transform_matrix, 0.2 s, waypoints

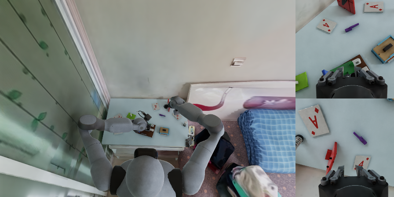R 686 -146 107, 42 24 -88, -42 91 5, 30. L 504 11 106, 44 -20 -88, -66 -73 -16, 27. Camera -103 -24 1396, 56 3 -83, 3 -100 -2
right matrix: -0.806 -0.419 0.418 0.686 -0.345 0.906 0.244 -0.146 -0.481 0.053 -0.875 0.107; gripper: 0.030
left matrix: 0.611 -0.660 0.437 0.504 -0.649 -0.734 -0.201 0.011 0.453 -0.161 -0.877 0.106; gripper: 0.027

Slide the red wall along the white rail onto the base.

right matrix: -0.860 -0.279 0.428 0.703 -0.235 0.960 0.154 -0.164 -0.453 0.031 -0.891 0.101
left matrix: 0.475 -0.755 0.453 0.500 -0.758 -0.612 -0.226 0.012 0.448 -0.236 -0.862 0.102; gripper: 0.026
